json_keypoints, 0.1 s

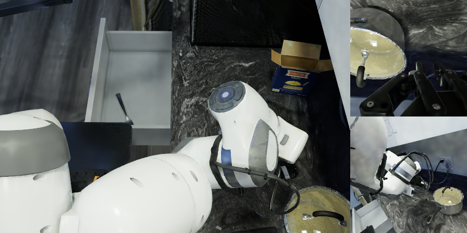R 596 77 153, 54 1 -84, -9 100 -4, 24. Camera 320 -312 981, 0 54 -84, 100 -1 0
{"arm": {"points": [530.8, 75.7, 253.9, 597.5, 55.3, 153.8, 593.7, 99.1, 152.0]}}

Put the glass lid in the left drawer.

{"arm": {"points": [549.3, 62.5, 270.5, 618.5, 39.1, 172.7, 617.8, 83.5, 171.7]}}
